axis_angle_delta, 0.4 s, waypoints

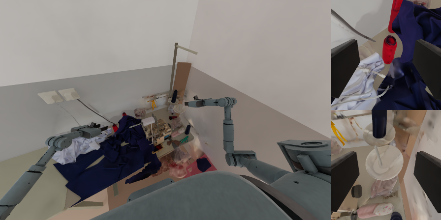R 622 -448 378, 78 9 -63, 7 -100 -6, 66. L 708 292 203, 64 -43 -63, -55 -84 1, 64. Base. Head -19 45. Camera 115 -18 880, 66 -28 -69, -33 -94 6

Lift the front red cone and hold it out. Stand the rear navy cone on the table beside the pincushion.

right position: 12.1 1.9 2.7; rotation: 0.89 0.43 0.17 3.8; gripper: 6.6
left position: 1.4 -1.2 -4.7; rotation: 0.04 0.07 -1.00 6.7; gripper: 5.8
base: 0.0 0.0 0.0
head: 0.1 -0.1
